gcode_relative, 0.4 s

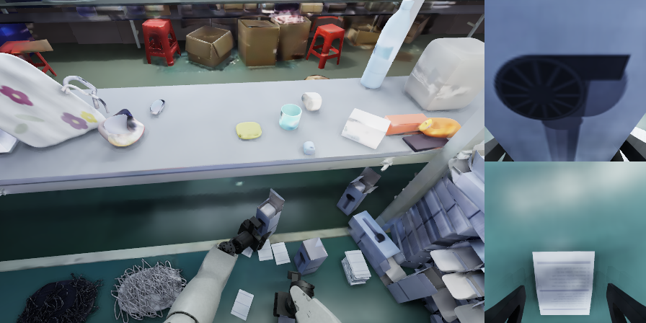R 312 -121 35, 1 0 -100, -18 -98 0, 69. L 600 -47 69, 62 -71 -32, -75 -66 0, 67. Base. Camera 159 59 990, 66 -2 -75, 0 -100 2

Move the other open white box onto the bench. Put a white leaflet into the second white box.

T1 G91 G1 X-0.2 Y-1.8 Z-14.0 A0.1 B0.2 C0.3 S68.8
T2 G91 G1 X0.0 Y0.0 Z0.0 A0.0 B0.0 C0.0 S64.4
